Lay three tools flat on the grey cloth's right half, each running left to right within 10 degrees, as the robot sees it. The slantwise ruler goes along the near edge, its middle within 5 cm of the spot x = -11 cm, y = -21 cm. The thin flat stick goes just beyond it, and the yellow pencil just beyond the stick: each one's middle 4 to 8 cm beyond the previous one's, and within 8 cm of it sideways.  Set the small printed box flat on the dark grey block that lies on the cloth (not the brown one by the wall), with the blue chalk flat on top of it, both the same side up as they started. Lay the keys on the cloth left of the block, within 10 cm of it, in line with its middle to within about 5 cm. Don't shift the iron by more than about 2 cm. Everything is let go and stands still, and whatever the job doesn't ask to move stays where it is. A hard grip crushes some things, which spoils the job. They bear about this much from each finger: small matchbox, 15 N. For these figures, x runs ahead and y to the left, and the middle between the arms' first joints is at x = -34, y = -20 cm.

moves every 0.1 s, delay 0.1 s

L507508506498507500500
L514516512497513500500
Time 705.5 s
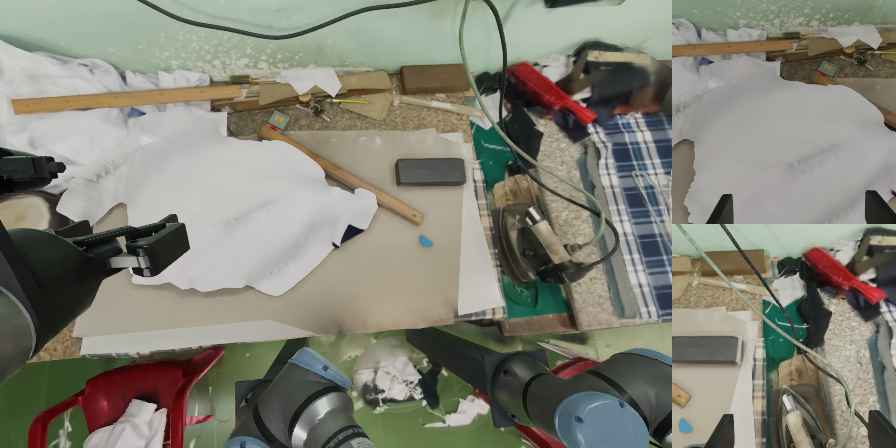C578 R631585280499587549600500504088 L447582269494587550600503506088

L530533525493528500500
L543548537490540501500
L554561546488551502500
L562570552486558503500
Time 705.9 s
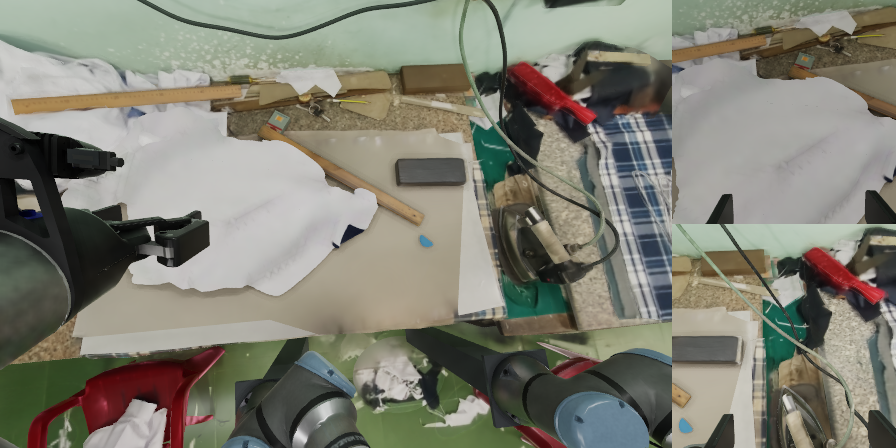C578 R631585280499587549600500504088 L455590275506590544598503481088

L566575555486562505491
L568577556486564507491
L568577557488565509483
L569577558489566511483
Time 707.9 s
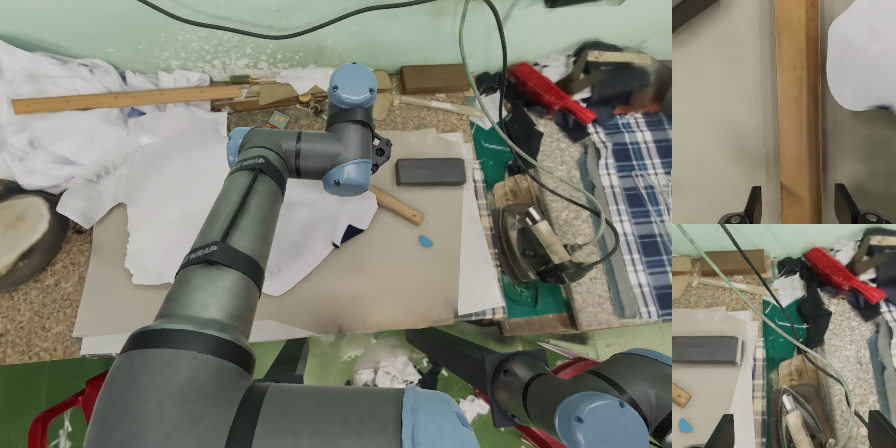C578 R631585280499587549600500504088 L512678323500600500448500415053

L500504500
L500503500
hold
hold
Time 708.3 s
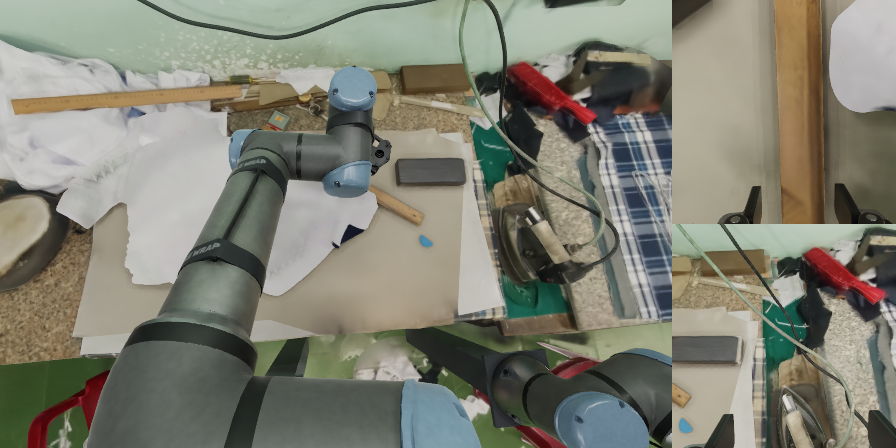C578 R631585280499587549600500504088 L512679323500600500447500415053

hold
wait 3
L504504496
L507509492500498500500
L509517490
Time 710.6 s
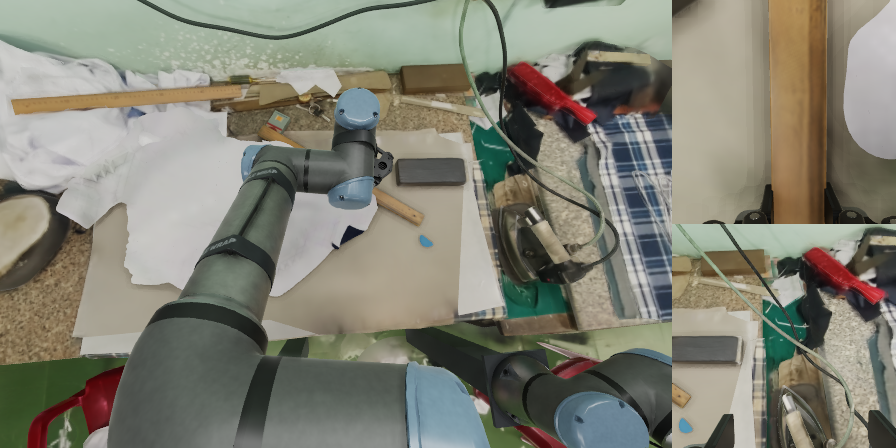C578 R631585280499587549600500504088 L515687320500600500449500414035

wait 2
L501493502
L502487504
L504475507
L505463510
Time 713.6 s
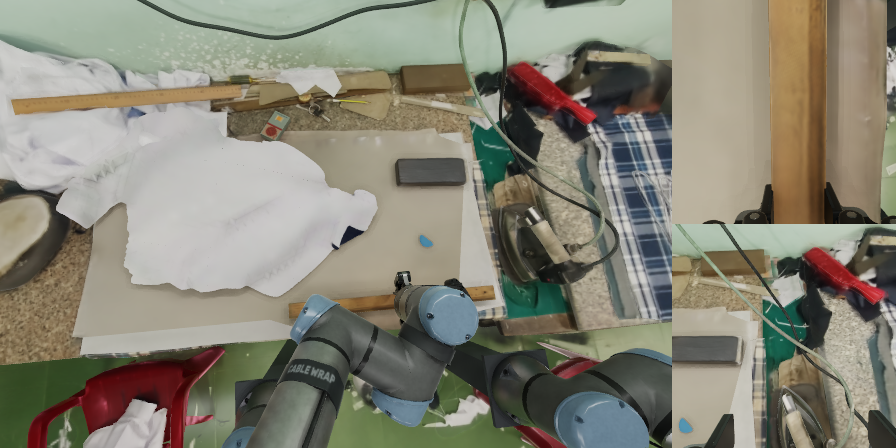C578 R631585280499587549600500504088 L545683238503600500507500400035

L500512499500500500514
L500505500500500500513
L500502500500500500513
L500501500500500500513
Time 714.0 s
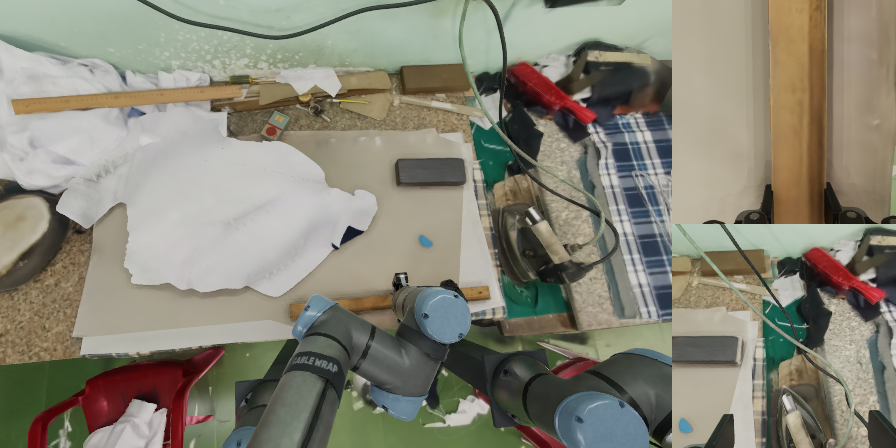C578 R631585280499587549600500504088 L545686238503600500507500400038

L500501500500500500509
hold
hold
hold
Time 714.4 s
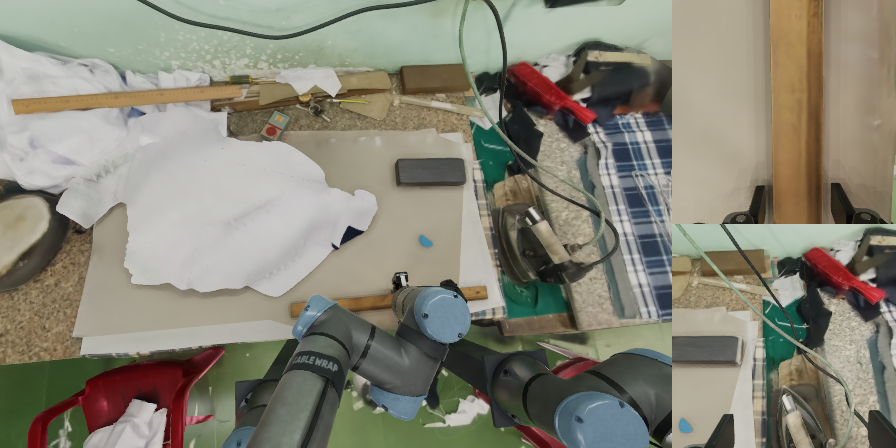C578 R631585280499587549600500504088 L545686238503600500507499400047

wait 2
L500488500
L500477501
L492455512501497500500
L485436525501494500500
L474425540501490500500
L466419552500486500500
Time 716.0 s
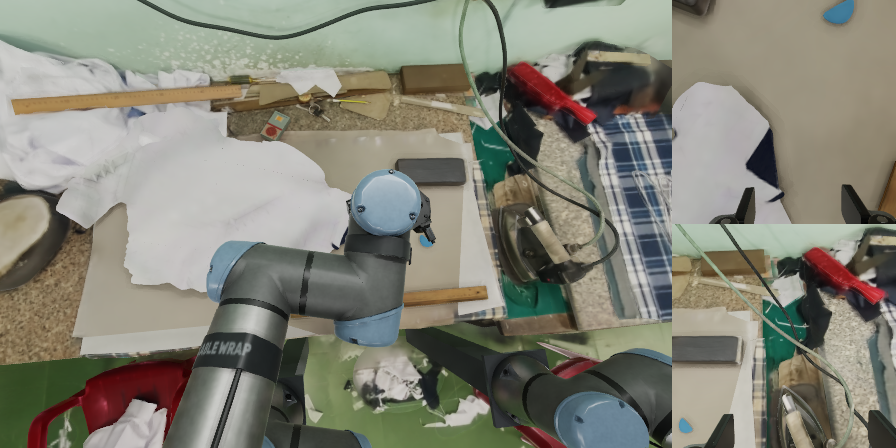C578 R631585280499587549600500504088 L518656280507600503543500410062

L431502596503476496500
L431502596503476496500
L431503596503476496500
L431503596504476496500
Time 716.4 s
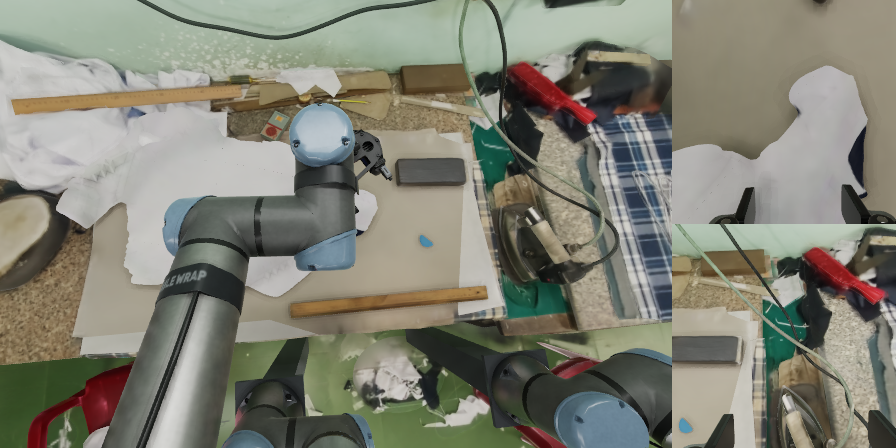C578 R631585280499587549600500504088 L502656303509599507560500420062

L430503596504476496500
L430503596504476496500
L431504596504476497500
L431506596503476497500
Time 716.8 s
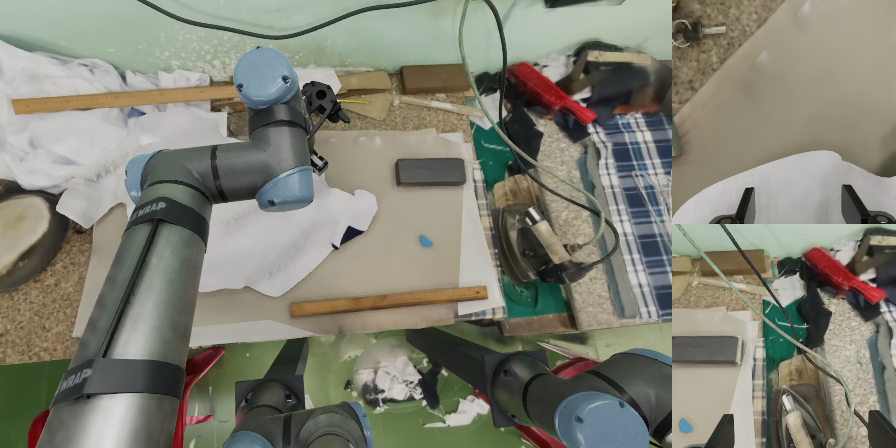C578 R631585280499587549600500504088 L487657326511599512575500433062

L436518591500478500500
L441530587496480502500
L454546572491484505500
L465558560487489508500
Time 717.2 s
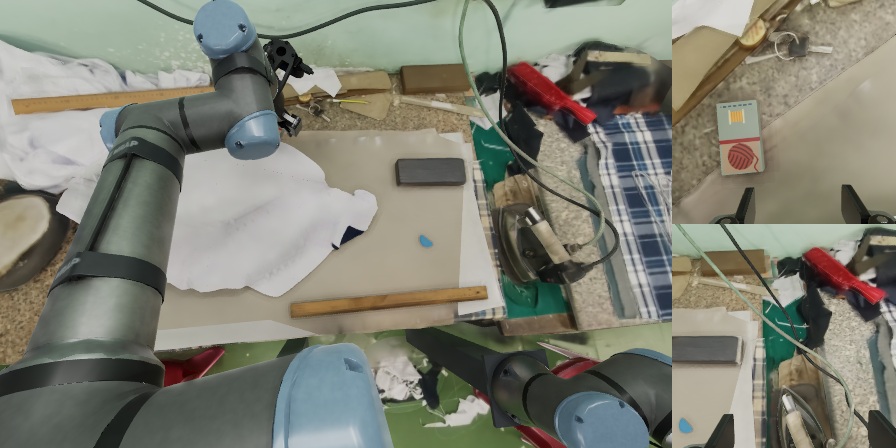C578 R631585280499587549600500504088 L472662348508599512585500448062

L477555543487493508500
L487549529488496507500
L493534518491498505500
L497521510495499503500
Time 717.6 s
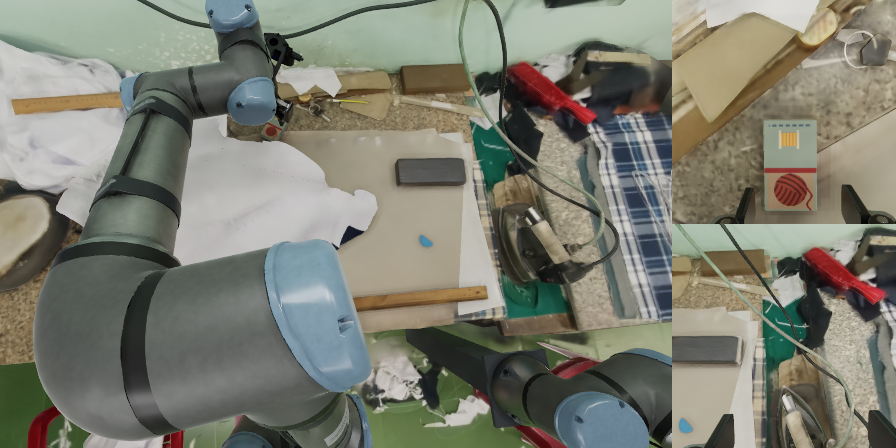C578 R631585280499587549600500504088 L467675358501600502588500453062

L499511505497499501500
L499505503
L500502502
hold
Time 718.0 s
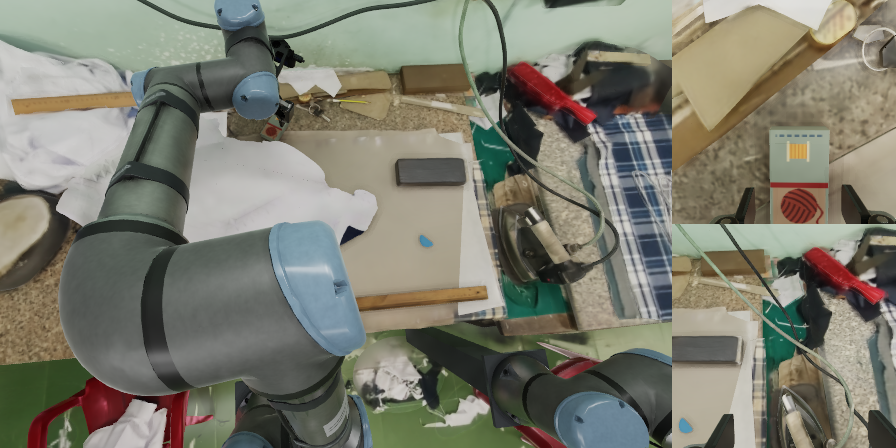C578 R631585280499587549600500504088 L467678359500600500589500453062

hold
hold
hold
hold
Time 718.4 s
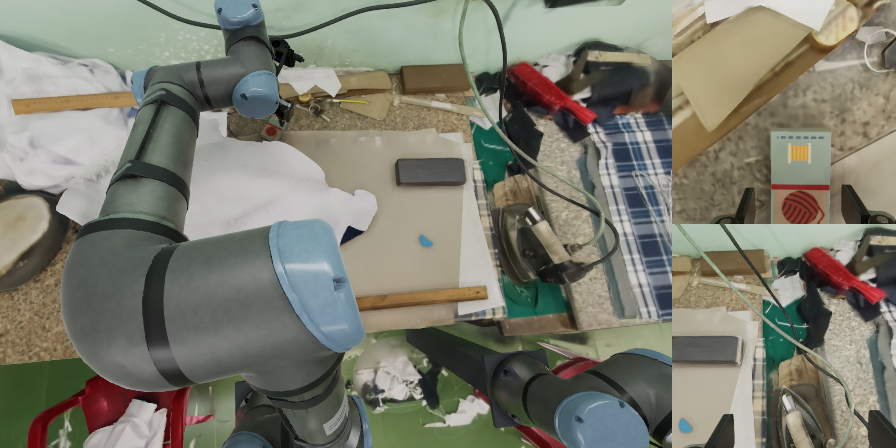C578 R631585280499587549600500504088 L467678360500600500589499454062

hold
L501509498
L502518496500501500500
L502524496
L502528496
L501522497
L501516498
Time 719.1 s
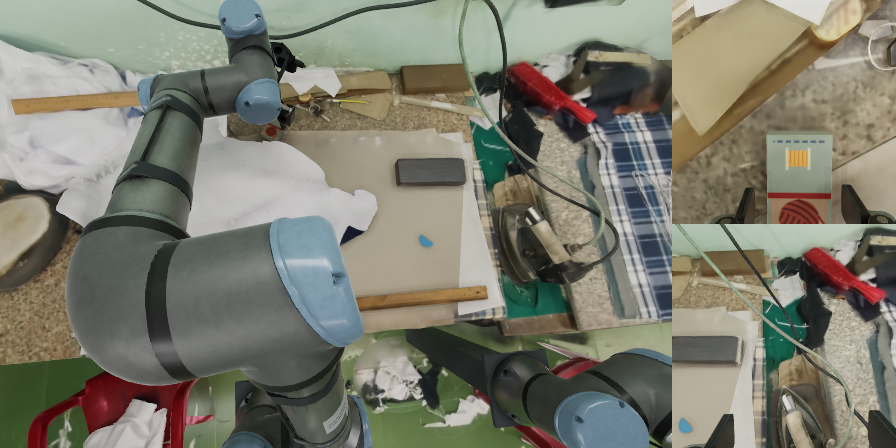C578 R631585280499587549600500504088 L467683359500600500588500453062

L500509498500501500487
L500505498500501500487
L500503499500500500487
hold
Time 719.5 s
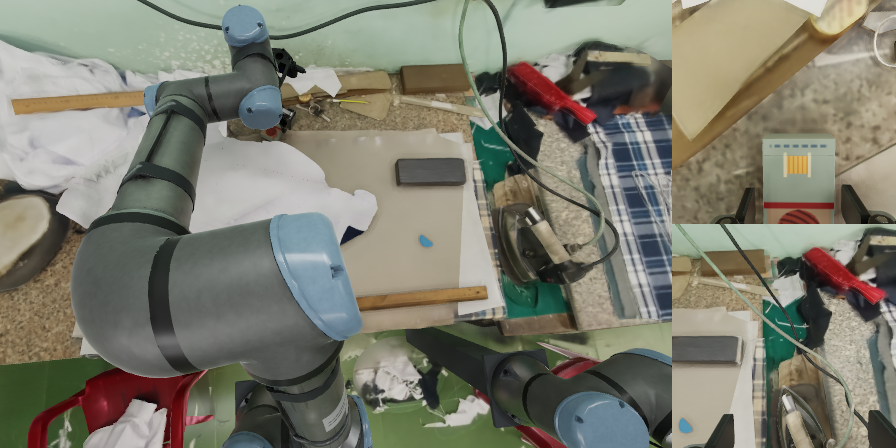C578 R631585280499587549600500504088 L467685359500600500588500453050

hold
hold
hold
hold
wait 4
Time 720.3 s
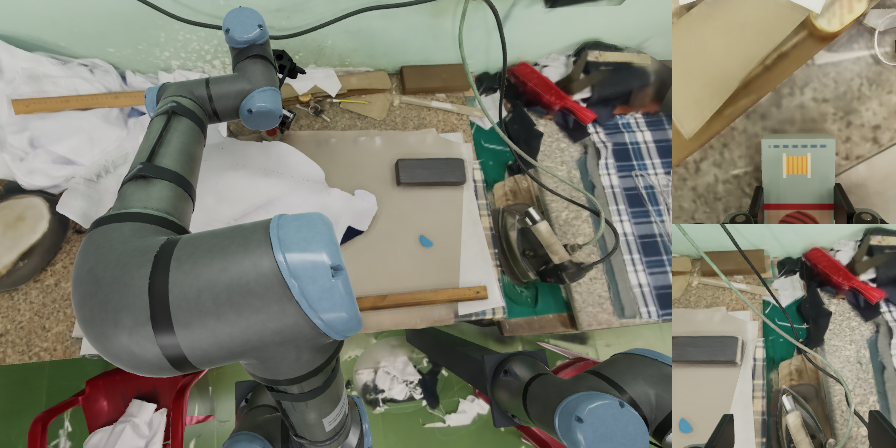C578 R631585280499587549600500504088 L467685359500600500588500453049

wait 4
L500500500
L500501500
hold
L500503499
L500504499
L500505499
L500505499
L500506499
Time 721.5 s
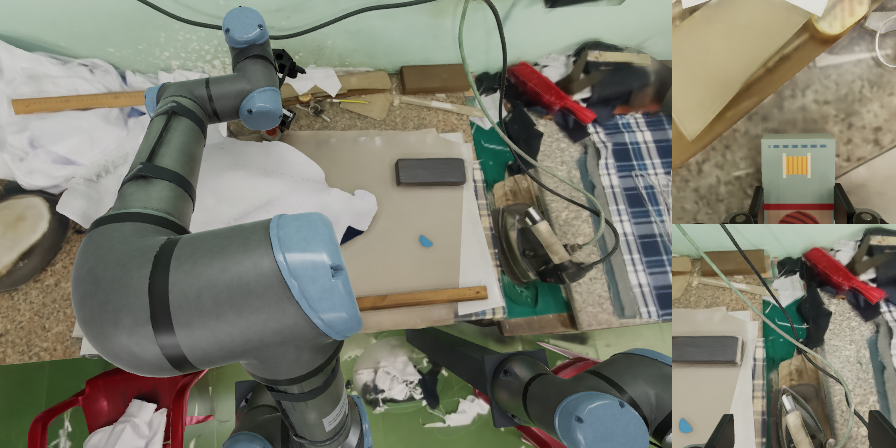C578 R631585280499587549600500504088 L467686359500600500588500453049

L500506499
L500507498
L500500500
hold
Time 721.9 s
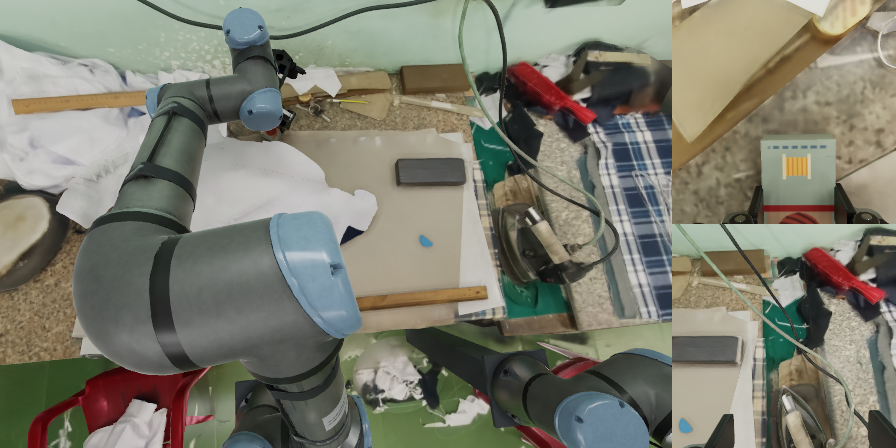C578 R631585280499587549600500504088 L467686359500600501588500453049

hold
hold
hold
hold
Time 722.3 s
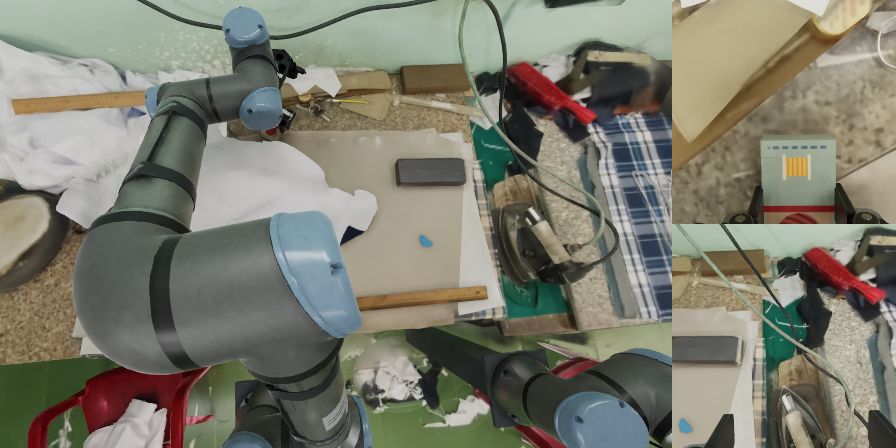C578 R631585280499587549600500504088 L467686359500600500588500453049

hold
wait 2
L501491500
L501481500
L520472502501508500500
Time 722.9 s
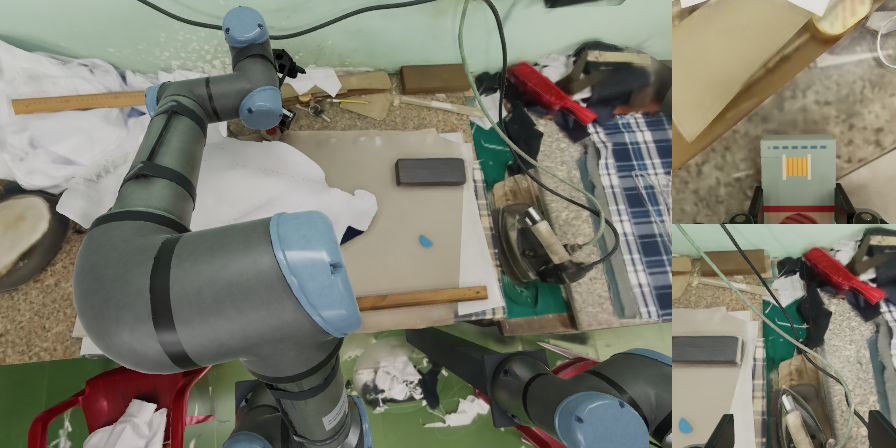C578 R631585280499587549600500504088 L467686359500600499588499453049

L539464504502515500500
L564465505502524500500
L582468505502530499500
L595473499502533499500
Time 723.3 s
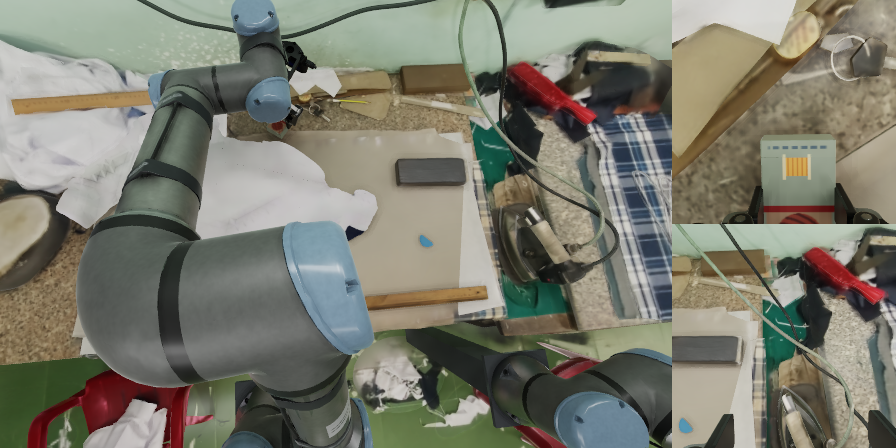C578 R631585280499587549600500504088 L477678360501600500581500442049

L602477493501534499500
L606482483501533499500
L607485475501532499500
L607488468501530499500
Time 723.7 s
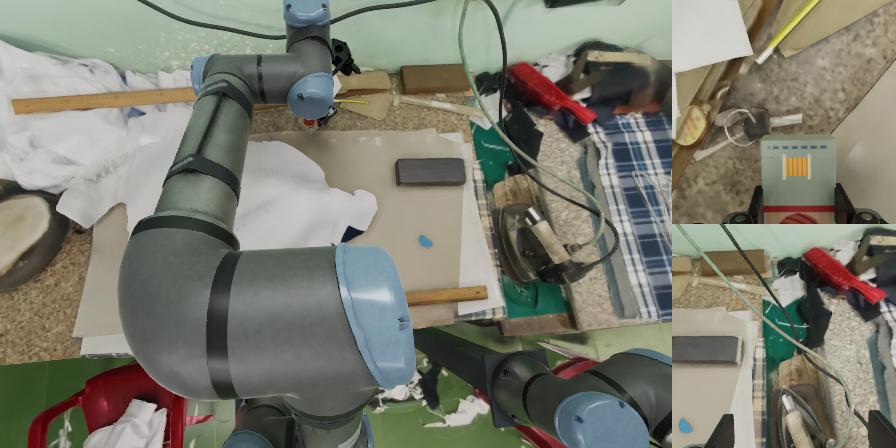C578 R631585280499587549600500504088 L502673357502600501562500421049

L607491461501529499500
L607492458501529499500
L607493457501528499500
L607493456501528499500
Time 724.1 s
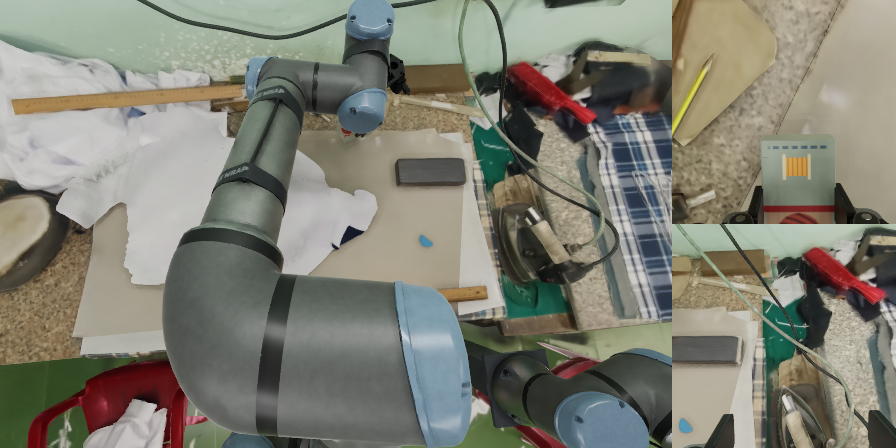C578 R631585280499587549600500504088 L527672348503600501541499409049

L607493456501528499500
L607494456501528499500
L606495455501527499500
L597499459501523499500
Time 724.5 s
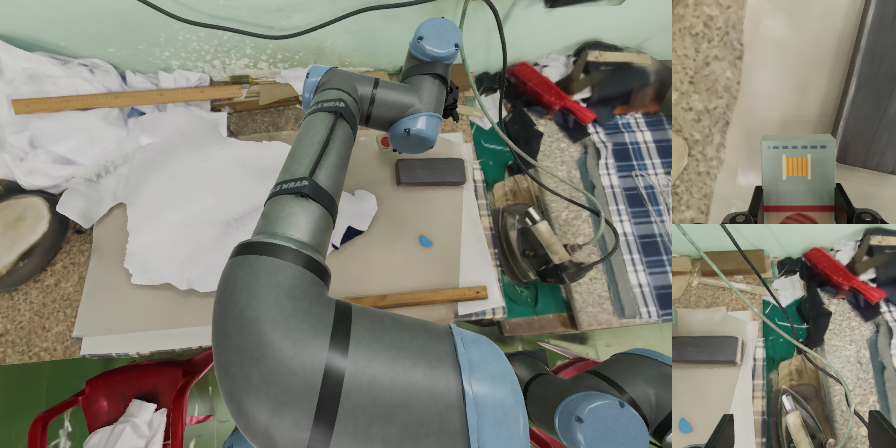C578 R631585280499587549600500504088 L553671337503600500519500402049

L588505463500519499500
L569510471500513500500
L553511478500508500500
L535509485500505500500
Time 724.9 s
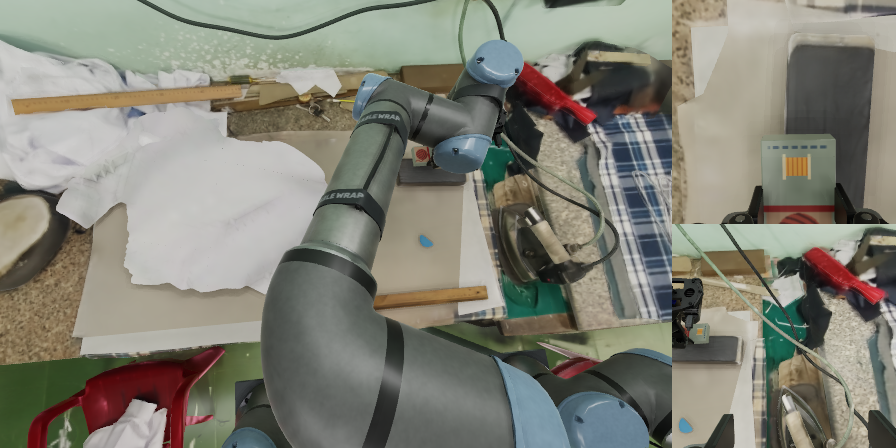C578 R631585280499587549600500504088 L572672328504600500504500400049

L521506491
L511503496
L506501498
L503500499
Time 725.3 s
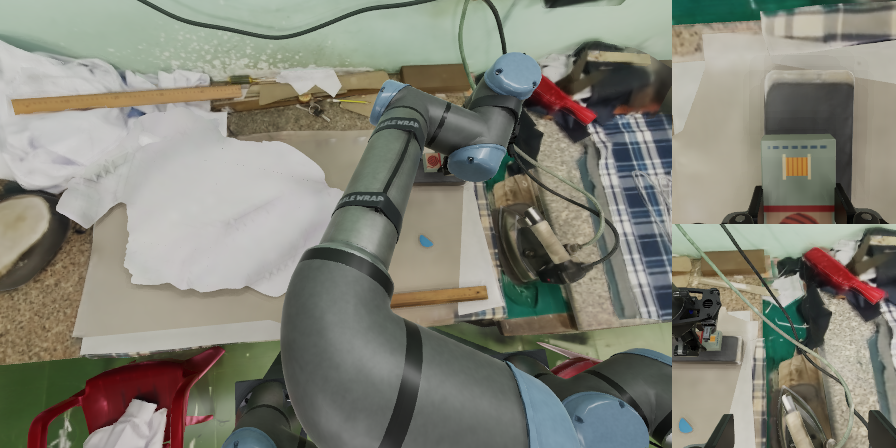C578 R631585280499587549600500504088 L577673326504600500502500400049

hold
hold
hold
hold
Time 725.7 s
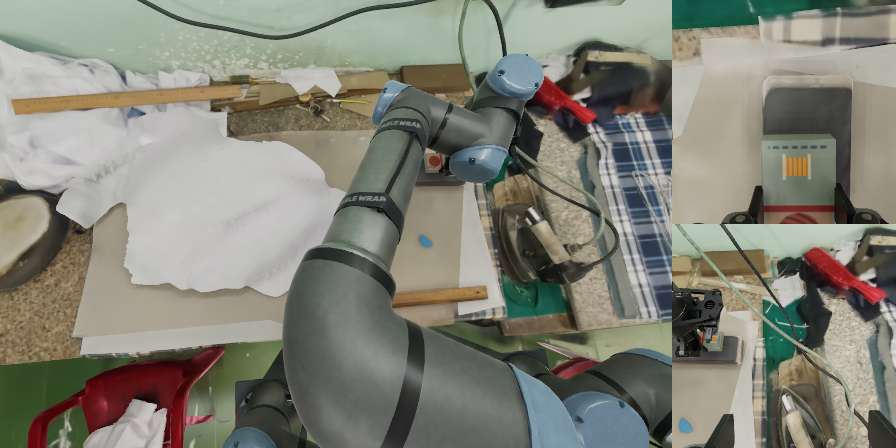C578 R631585280499587549600500504088 L578673326504600500502500400049

hold
L494505496
L489509492
L489513491
L490514493
L493510495
L496507497
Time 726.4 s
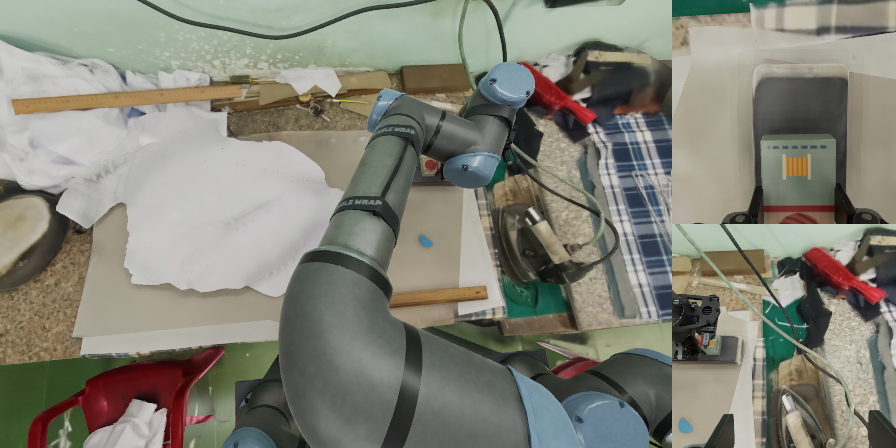C578 R631585280499587549600500504088 L575677324504600500502500400049

L497503498500500500513
L498501499500500500513
L498500500500500500513
L499499500500500500513
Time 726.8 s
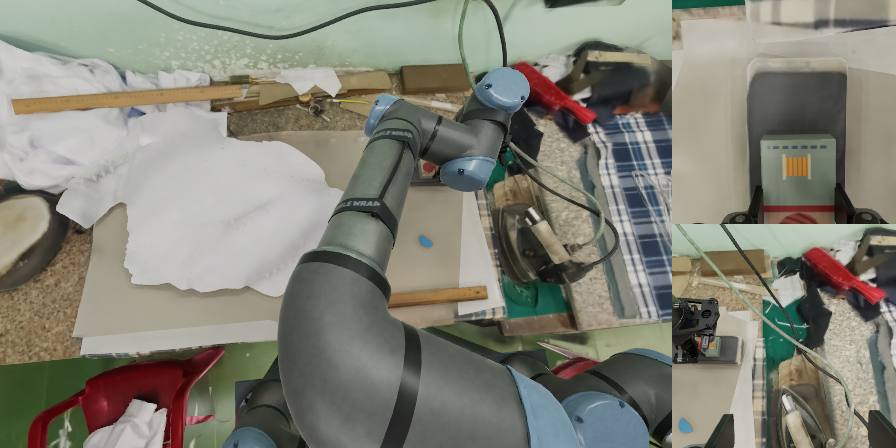C578 R631585280499587549600500504088 L575678323504600500502500400060

hold
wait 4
L500490500
L500481500
L499468483500507500500
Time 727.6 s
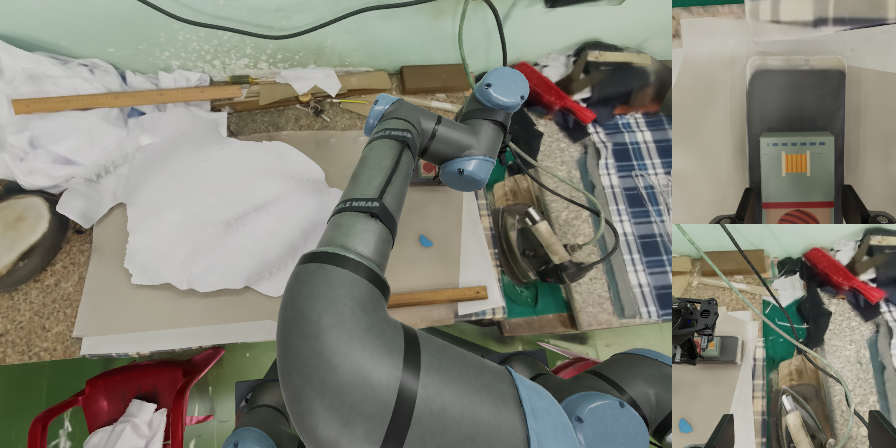C578 R631585280499587549600500504088 L575677323504600500502500400062

L497459467500515501500
L495464442500526501500
L493473422500535502500
L492485409501542502491
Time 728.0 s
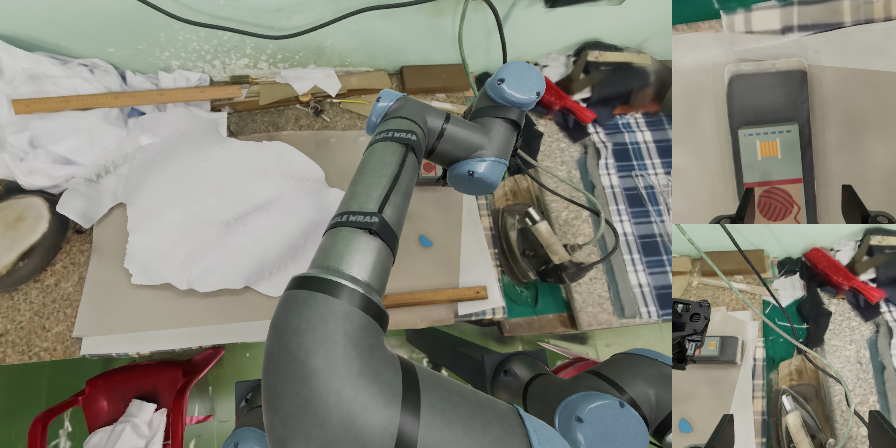C578 R631585280499587549600500504088 L573668314503600499488500401062

L491494401501545502491
L491509402501544502483
L491522405501542502483
L492537421501533502482
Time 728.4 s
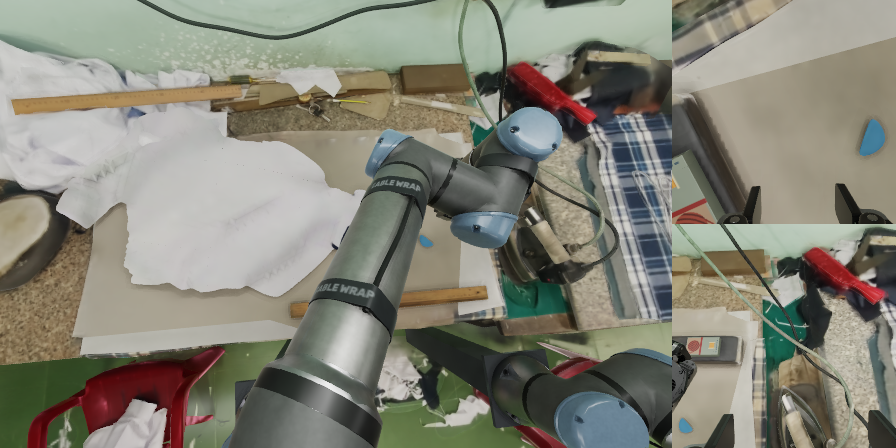C578 R631585280499587549600500504088 L571667291501600499453500412053

L494547436501525501484
L496546456501515501490
L497541471500509500492
L499529483500505500500
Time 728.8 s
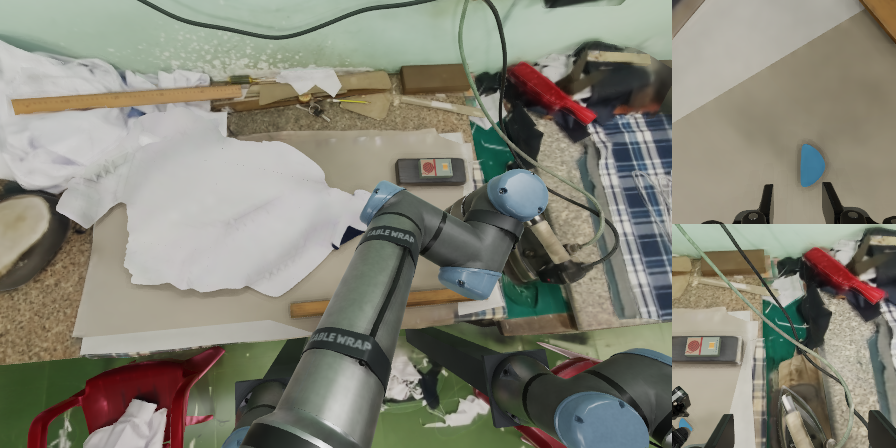C578 R631585280499587549600500504088 L569677277500600500437500423036

L499519490
L500512494
L500507497
L501504498
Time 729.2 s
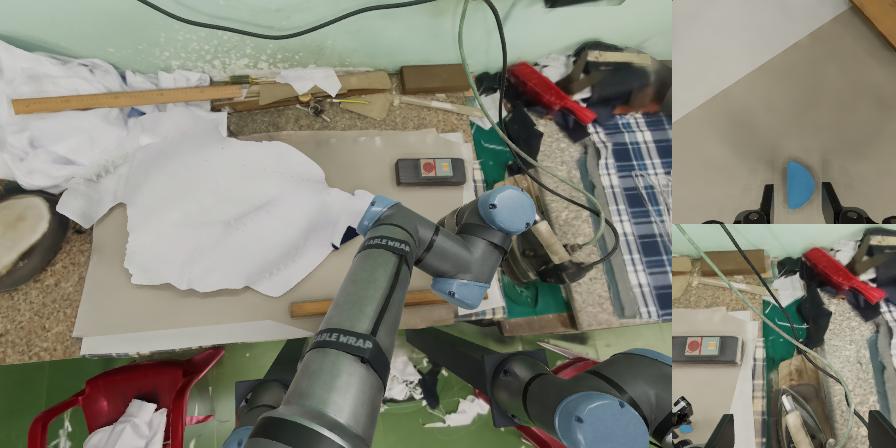C578 R631585280499587549600500504088 L569681275500600500435500424036

L501503498
L501502499
L500502499
hold
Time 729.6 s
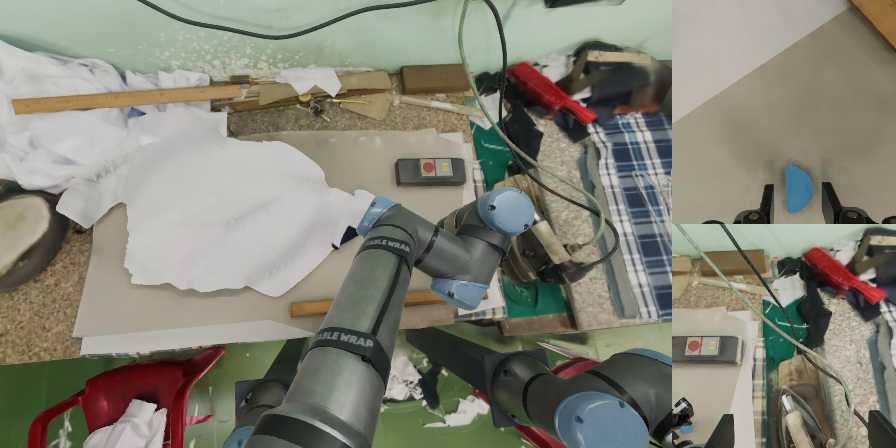C578 R631585280499587549600500504088 L569682275500600500435500424036

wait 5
L499501501
L498502501
L498502501500499500500
L498503501
L497503501
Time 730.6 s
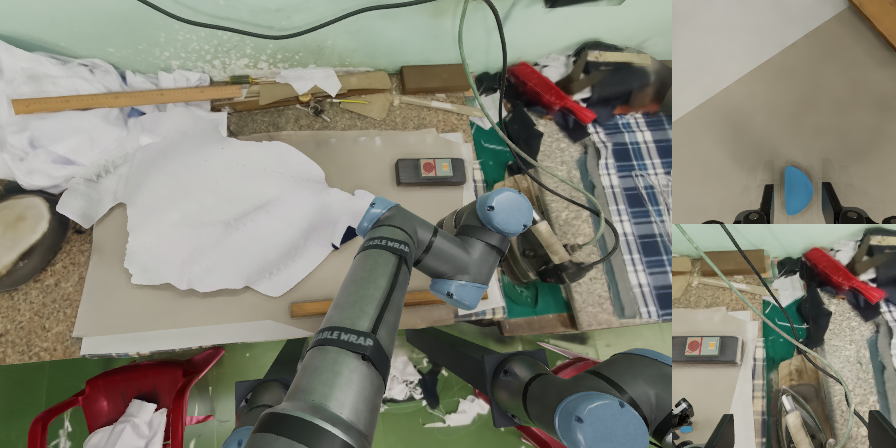C578 R631585280499587549600500504088 L569682275500600500435500424036

L497504501
L498503501
L498504501
L498504501
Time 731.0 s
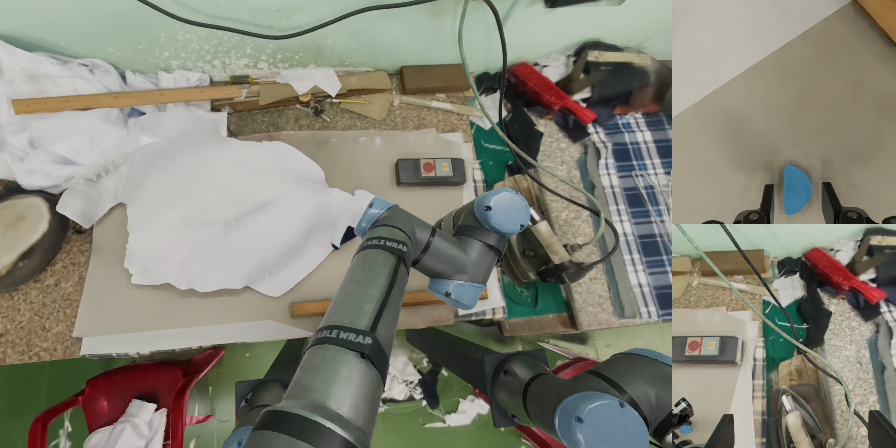C578 R631585280499587549600500504088 L568683275500600500435500424036

L498504501500499500500
L498504501
L498504501
L498504501
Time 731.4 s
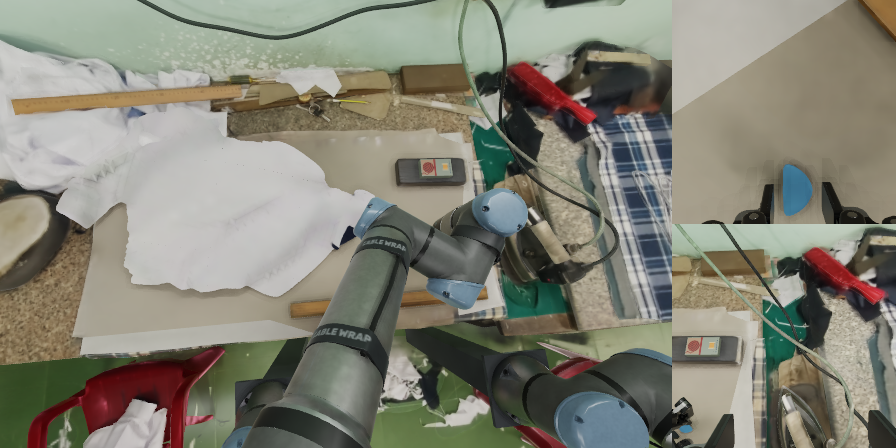C578 R631585280499587549600500504088 L568684275500600500436500424036

L499504501
L499504500
L499504500
L499504500
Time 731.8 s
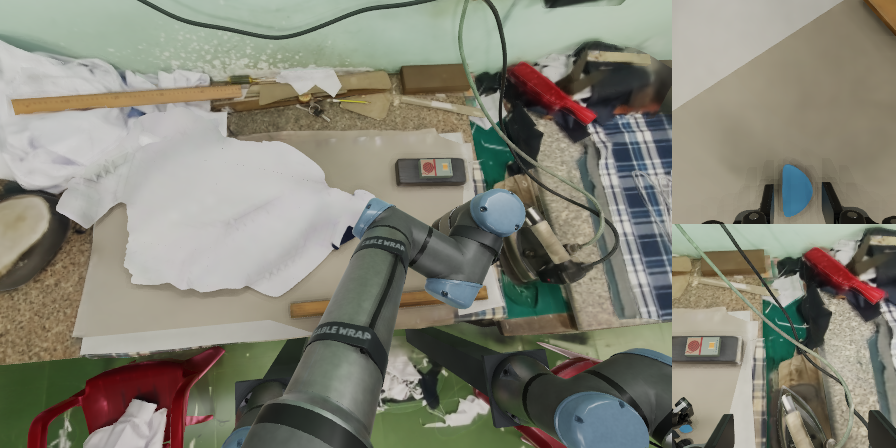C578 R631585280499587549600500504088 L567685275500600500436500423036

L500504500
L500504501
L500504501
L500504500
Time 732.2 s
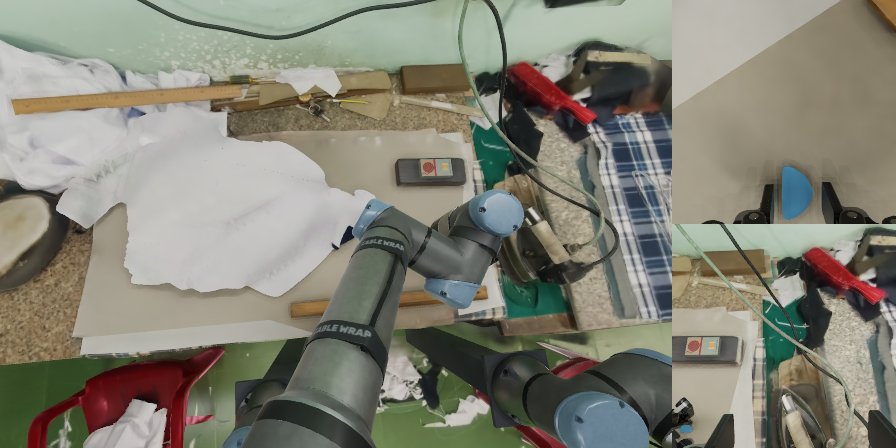C578 R631585280499587549600500504088 L567686275500600500436500423036

L500504500
L499504500
L500504500
L500504500
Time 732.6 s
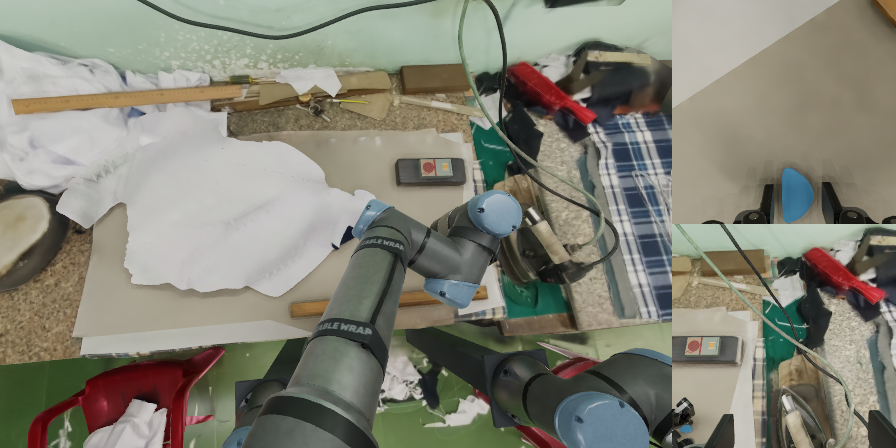C578 R631585280499587549600500504088 L567686275500600500436500423036

L500504500
L500504500
L500504500
L500504500
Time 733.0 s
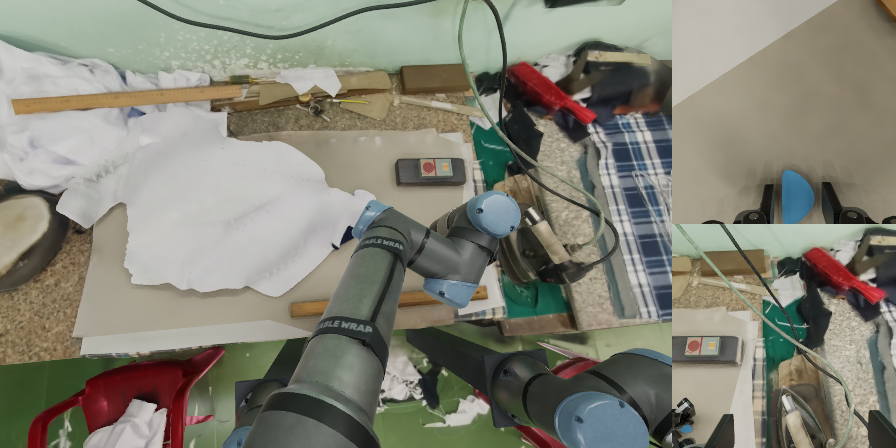C578 R631585280499587549600500504088 L567687275500600500436500423036

L500504500
L500504500
L500500500
hold
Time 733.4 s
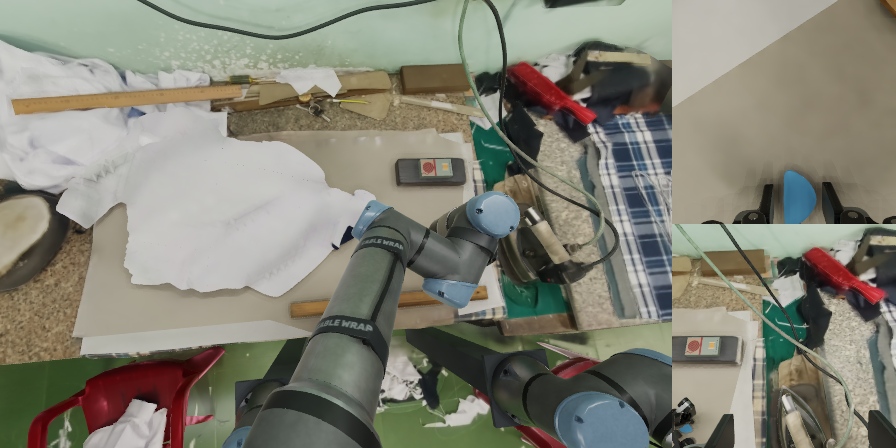C578 R631585280499587549600500504088 L568687275501600500436501423037

L500499500
L500498499
L499497499
L499496500
L500496500
L500496501501500500464
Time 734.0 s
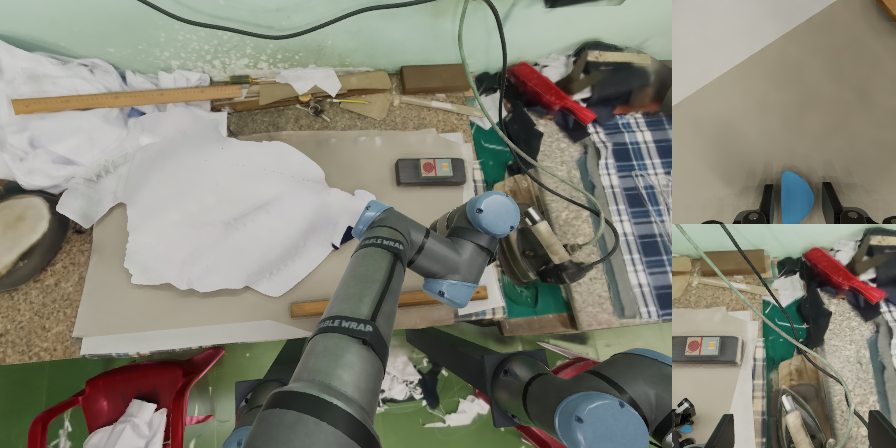C578 R631585280499587549600500504088 L567687275500600499436500423036

L501496502501500500464
L501497502501500500464
L501497501
L501497501500500499478
